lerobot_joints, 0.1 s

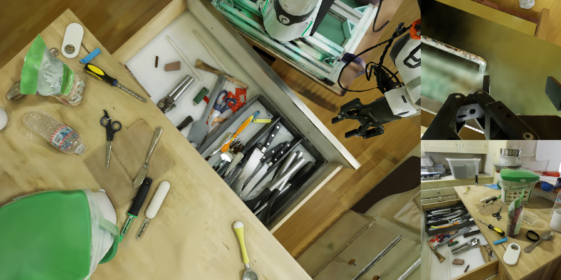R joints 47 21 28 -143 -66 123 132, 215 339 -90, 58 -32 -75, 13 94 -31, 69. Camera 495 23 771, -3 -2 -100, -53 85 0
{"j1.pos": 46.7, "j2.pos": 20.7, "j3.pos": 28.2, "j4.pos": -142.7, "j5.pos": -65.8, "j6.pos": 122.9, "j7.pos": 131.5, "grip.pos": 79}

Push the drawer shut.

{"j1.pos": 50.2, "j2.pos": 27.1, "j3.pos": 25.4, "j4.pos": -138.8, "j5.pos": -72.4, "j6.pos": 117.4, "j7.pos": 138.7, "grip.pos": 79}
